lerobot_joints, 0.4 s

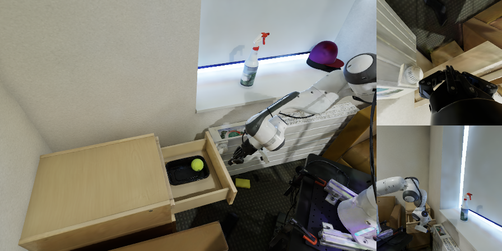R joints -70 74 41 -121 28 185 -98, 511 -125 -126, 43 42 -80, -31 90 31, 8. Camera 387 560 822, 35 -61 -71, -86 -51 1
{"j1.pos": -70.3, "j2.pos": 74.2, "j3.pos": 41.0, "j4.pos": -120.9, "j5.pos": 28.4, "j6.pos": 184.8, "j7.pos": -97.9, "grip.pos": 9}

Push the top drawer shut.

{"j1.pos": -67.0, "j2.pos": 79.3, "j3.pos": 43.3, "j4.pos": -116.8, "j5.pos": 28.7, "j6.pos": 184.7, "j7.pos": -97.2, "grip.pos": 9}
